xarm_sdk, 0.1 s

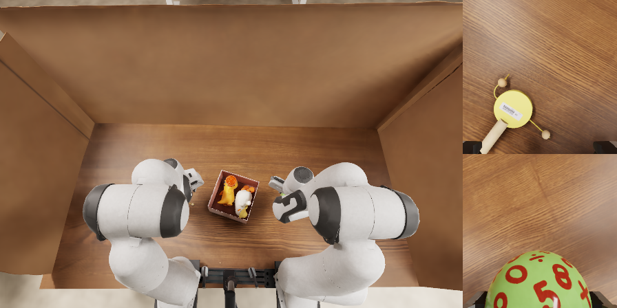R 343 -230 88, 1 0 -100, -48 -88 -1, 56. L 337 248 90, -11 -5 -99, 50 -87 -1, 78. Camera 25 13 1223, 42 2 -91, 2 -100 -1
right.set_servo_cartesian([343.2, -229.8, 88.2, -179.7, -0.5, -28.7])
right.set_gripper_position(606)
left.set_servo_cartesian([336.9, 248.4, 89.7, -179.3, 7.0, 29.9])
left.set_gripper_position(850)

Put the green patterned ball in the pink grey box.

right.set_servo_cartesian([341.0, -222.1, 103.3, -179.8, -0.3, -28.5])
right.set_gripper_position(166)
left.set_servo_cartesian([332.6, 257.1, 85.7, -179.5, 6.6, 30.9])
left.set_gripper_position(845)
